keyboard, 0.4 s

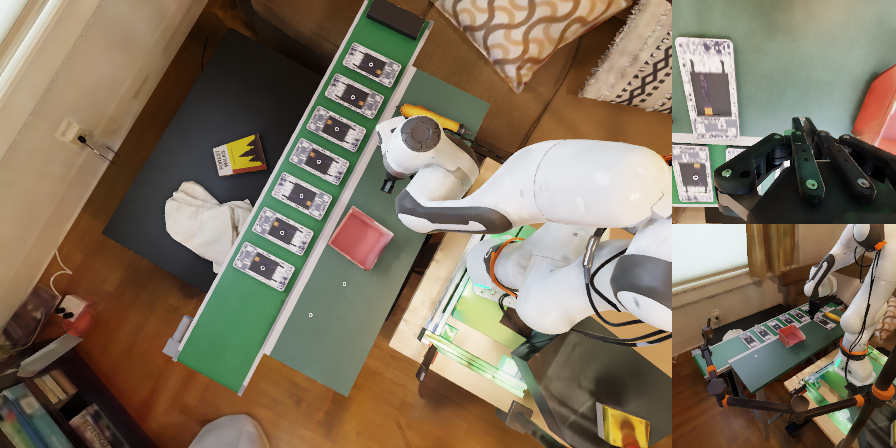R 147 1015 227, 0 100 0, -42 0 -91, 9. Camera 1407, 0 100 10, 100 0 0

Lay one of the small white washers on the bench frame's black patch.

> d19 f11 w41 x9
